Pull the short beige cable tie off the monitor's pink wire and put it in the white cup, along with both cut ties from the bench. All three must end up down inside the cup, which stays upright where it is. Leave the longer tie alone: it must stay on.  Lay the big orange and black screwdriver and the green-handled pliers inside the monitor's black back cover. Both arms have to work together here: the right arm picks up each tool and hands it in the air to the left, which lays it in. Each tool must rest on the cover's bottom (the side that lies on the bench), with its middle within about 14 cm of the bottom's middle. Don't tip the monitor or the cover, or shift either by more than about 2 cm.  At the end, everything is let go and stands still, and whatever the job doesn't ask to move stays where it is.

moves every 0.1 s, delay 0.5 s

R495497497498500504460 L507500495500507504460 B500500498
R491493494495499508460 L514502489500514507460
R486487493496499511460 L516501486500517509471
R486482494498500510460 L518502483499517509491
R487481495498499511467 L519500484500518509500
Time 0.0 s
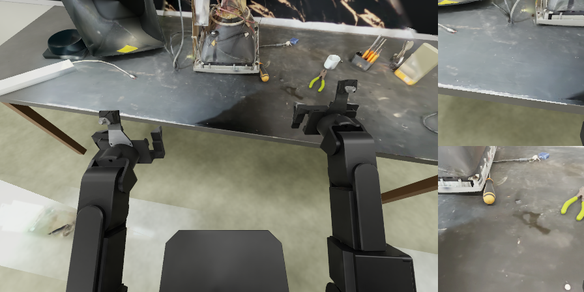C560 R569596338500532595600499501099e580610222 L452598319500535594600499500099e440608202

R488481494498499511483 L520500484500518508500
R490481495498500510500 L518502484500517509500
R488482495498500511500 L520501483500518508500
R488482495498500511500 L519501483499518509500
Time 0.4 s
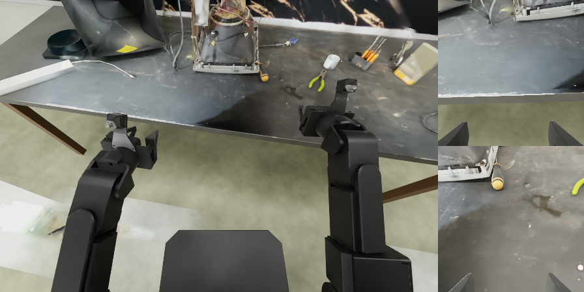C560 R566596335495541591600509501041e578611222 L457598317513536593598509483055e433605200

R488483494497500510500e494501511 L518501483500518509500
R488482495497500510500e497500512 L519500484500518508500
R485481495498498509500 L519500485500518508500
R487481495498499510500 L519497487501518508500
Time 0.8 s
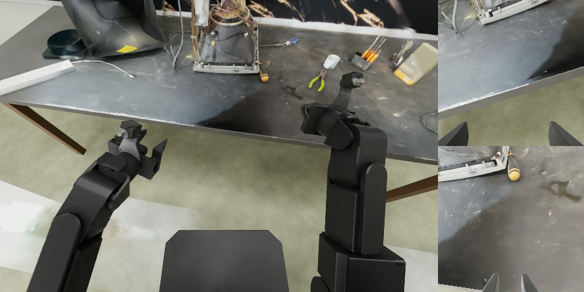C560 R561593332488547587597524501015e573612225 L465597312530538588589521461055e421600200

R485483494498499511500e498499512 L519497487501518508500
R485483494498499511500e504499513 L519498485500518509500
R486484493497497508500 L519498485500517508500
R490483495498498508500 L519497486501518508500
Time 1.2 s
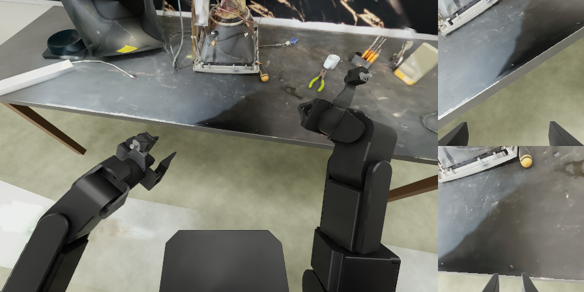C560 R557589329480553583592539497015e569612228 L473599305547544577571533438055e410595204

R489482495498499509500e508497516 L519498485500518508500
R488484495498500510500e512497516 L517498487501516508500
R488485495499497505500 L515498488501514506500
R495488496499499504500 L512499489500512505500
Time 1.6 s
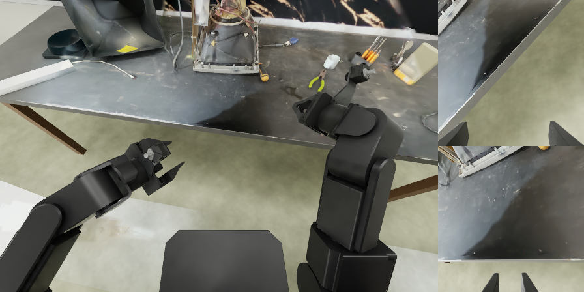C560 R551586326472555579585552494015e568612232 L479598301557550566553540425055e403591211

R498491499e518496510 L506499493500507503500
R497492500501500502500e524495510 L505500494500506502500
R497493498500497500500 L506501491499507503500
R497491499501499502500 L507500492499507503500
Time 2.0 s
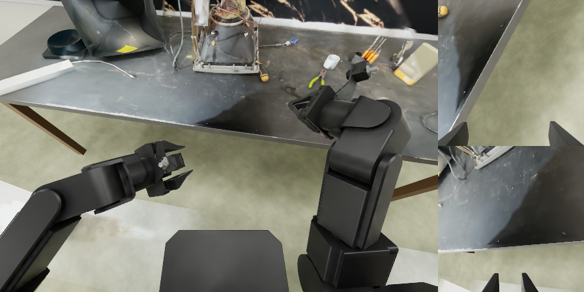C560 R546581323462556574576564491015e570611237 L487598296565556551528545415055e399589221

R496491498501499503500e516495511 L507499494500507503500
R495492497500499503500e521493513 L507500492500507503500
R499491499 L505500494500506502500
R501493501 L503500494499504501500
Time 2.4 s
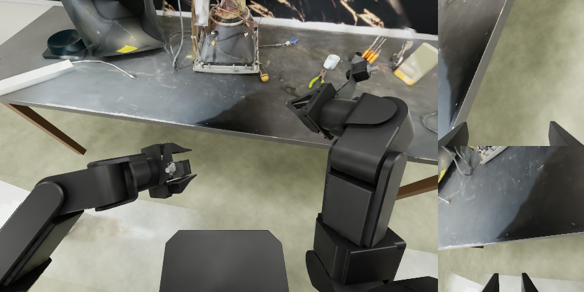C560 R545580322460556573573567489015e574610240 L489598294566559546519547414055e398588226

R500496501e507497505 L501501496
R501496501e507497504 L500501497
R501496500 L500501497
R502495501 L500501497
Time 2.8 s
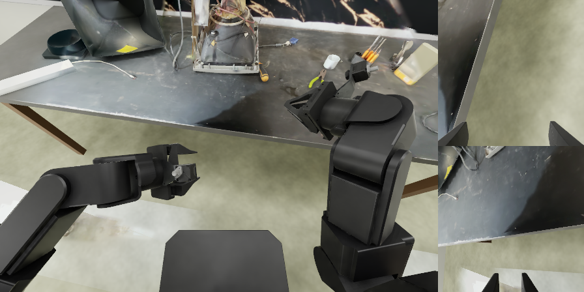C560 R543578321457555571570571488015e579608243 L492598292567562541509548413055e398588231

R502497501 L500501497
R502499501 L500501498
hold
hold
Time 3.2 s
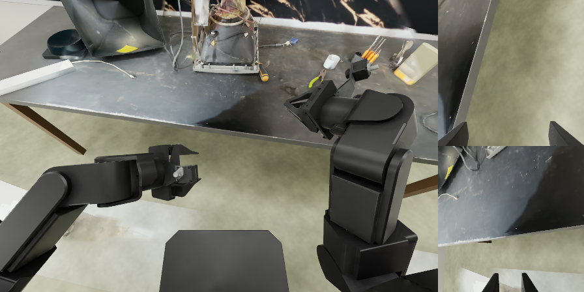C560 R542578321456555571570571488015e580608244 L492598292567562540508547412055e398588232

B505500500
B510500500
B515500500
B519500500
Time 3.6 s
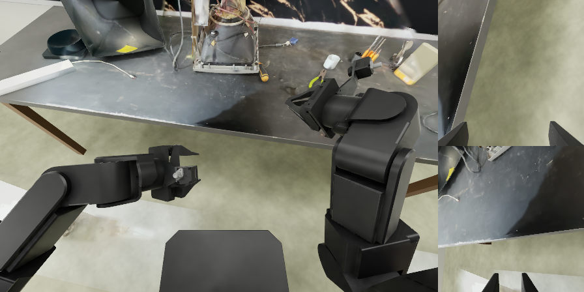C560 R543577321457554572570570489015e581608245 L492598291567563539508547412055e398587232

B521500500
B521500500
B521500500
B521500500
B521500500
B521500500
B520500500
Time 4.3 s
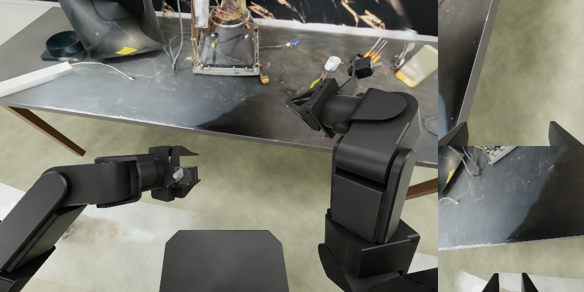C560 R539575321457554572570570489015e578606244 L489596292568563539507547412055e394586232

B520500500
B520500500
B521500500
B521500500
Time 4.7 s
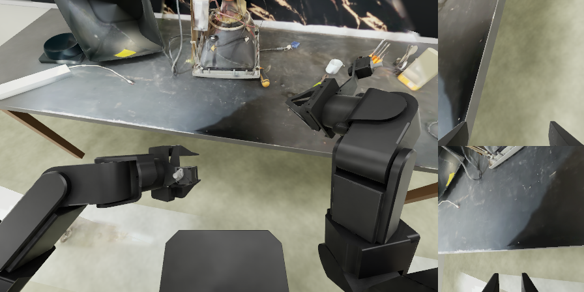C560 R534575322458554573570570488015e572605244 L483595292568563538506547412055e388585235

B521500500
B521500500
B521500500
B521500500
